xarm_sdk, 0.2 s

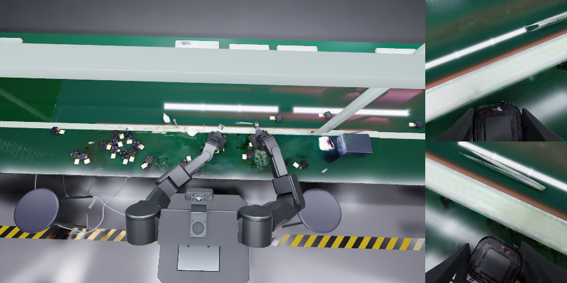R 490 -282 40, 50 27 -83, 46 -89 -1, 50. L 489 -80 39, 64 -27 -72, -40 -92 0, 46. Camera 30 -42 1261, 33 0 -95, 3 -100 1
right.set_servo_cartesian([490.4, -281.8, 39.9, -179.2, -34.3, 27.1])
right.set_gripper_position(423)
left.set_servo_cartesian([489.4, -79.7, 38.9, -179.7, -43.9, -23.5])
left.set_gripper_position(394)

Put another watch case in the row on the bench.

right.set_servo_cartesian([495.5, -285.3, 52.3, -180.1, -35.5, 27.6])
right.set_gripper_position(297)
left.set_servo_cartesian([490.6, -83.6, 48.3, -180.5, -44.8, -23.7])
left.set_gripper_position(296)
